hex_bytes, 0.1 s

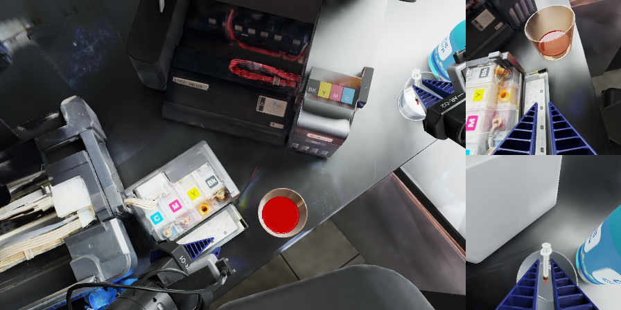R 317 865 299, -42 62 66, 85 0 53, 18. L -33 899 35, 53 63 56, 53 26 -80, 18. Camera 929, 0 98 20, 100 0 0

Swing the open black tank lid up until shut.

8087FD7E280C82280AD5A8307CB7D9800800800D59
